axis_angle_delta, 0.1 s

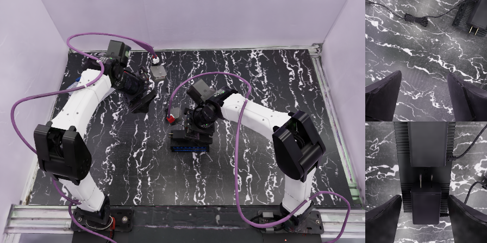R 277 -16 75, -1 41 -91, 100 0 -1, 61. L 351 172 179, 20 -52 -83, -93 -37 0, 61. Camera -171 13 959, 50 3 -87, 1 -100 -3

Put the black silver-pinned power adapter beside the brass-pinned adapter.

right position: 0.0 0.0 1.0; rotation: 0.27 0.85 -0.46 0.4; gripper: 6.1
left position: 0.0 0.0 0.0; rotation: 0.20 -0.47 -0.86 0.1; gripper: 6.1
